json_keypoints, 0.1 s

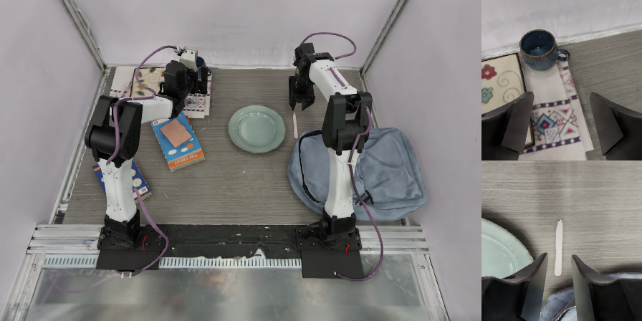R 479 -248 70, 32 -3 -95, 0 -100 4, 33. L 564 139 122, 94 -22 -28, -23 -97 0, 73. Camera -184 -14 863, 47 -2 -88, 0 -100 2
{"right": {"points": [441.2, -243.7, 183.6, 479.4, -221.3, 69.0, 479.3, -274.4, 70.9]}, "left": {"points": [451.7, 165.5, 154.9, 553.5, 94.2, 121.6, 574.6, 184.6, 122.0]}}

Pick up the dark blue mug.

{"right": {"points": [428.9, -244.5, 211.1, 475.2, -210.1, 101.4, 480.1, -271.6, 101.5]}, "left": {"points": [494.9, 178.5, 157.7, 596.3, 104.1, 125.3, 619.0, 201.0, 126.3]}}
